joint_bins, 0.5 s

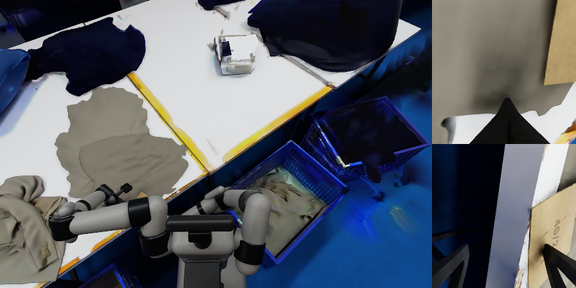R joints -28 -22 -117 -74 -21 58 -2, 223 305 -16, 49 59 -64, 41 49 77, 74. L joints -41 96 -73 -107 41 34 -25, 238 456 22, 1 -1 -100, -59 -81 0, 0. Camera -172 -41 1220, 55 -1 -83, -3 -100 -1

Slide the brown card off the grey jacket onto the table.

132 136 126 115 116 138 124 207 128 128 128 128 128 128 128 0
